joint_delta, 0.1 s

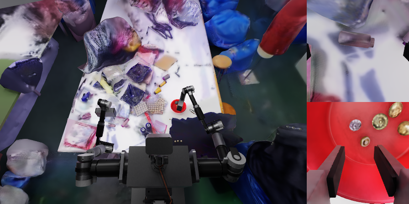R joints 151 -85 -122 -50 31 105 -49, 602 -223 56, -1 -1 -100, 94 -33 0, 26. L joints -111 -86 104 -112 -9 131 -17, 465 429 132, 1 3 -100, 0 -100 -3, 82. Camera -114 12 1415, 50 1 -87, 0 -100 -2

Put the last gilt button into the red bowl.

R504491531445480561517501
